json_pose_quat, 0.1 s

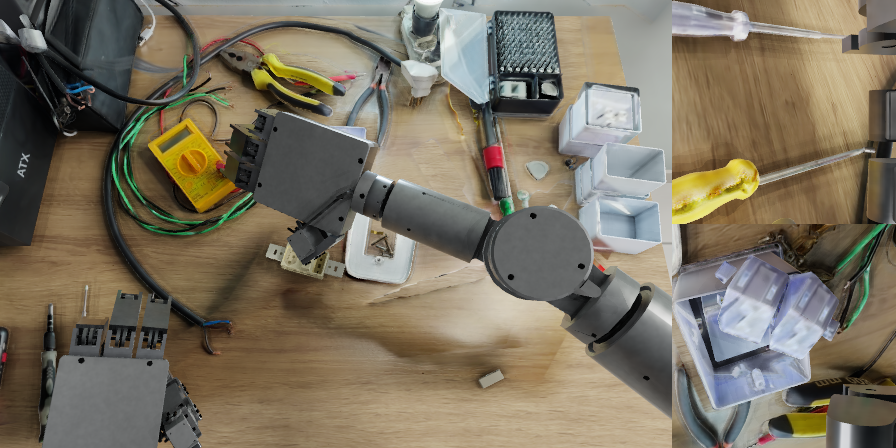R 539 -13 83, 33 -6 -94, -75 -63 -22, 69, tips -59 -53 144, -79 -132 144, -55 -152 142, -5 -90 65. L 332 160 45, 20 13 -97, 91 35 23, 28, tips -57 89 122, -59 121 117, -36 146 125, -11 105 32. Camera 294 -68 619, 33 2 -94, 1 -100 -2
{"right": {"position": [0.539, -0.013, 0.083], "rotation": [0.046, -0.887, 0.429, -0.166], "gripper": 0.069, "thumb": [-0.059, -0.053, 0.144], "index": [-0.079, -0.132, 0.144], "middle": [-0.055, -0.152, 0.142], "ring": [-0.005, -0.090, 0.065]}, "left": {"position": [0.332, 0.160, 0.045], "rotation": [0.045, 0.558, 0.821, 0.111], "gripper": 0.028, "thumb": [-0.057, 0.089, 0.122], "index": [-0.059, 0.121, 0.117], "middle": [-0.036, 0.146, 0.125], "ring": [-0.011, 0.105, 0.032]}}

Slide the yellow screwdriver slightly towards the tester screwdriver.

{"right": {"position": [0.541, -0.014, 0.086], "rotation": [0.048, -0.886, 0.430, -0.164], "gripper": 0.072, "index": [-0.078, -0.132, 0.143]}, "left": {"position": [0.332, 0.161, 0.045], "rotation": [0.046, 0.557, 0.821, 0.111], "gripper": 0.029, "index": [-0.059, 0.120, 0.117], "middle": [-0.035, 0.145, 0.125]}}
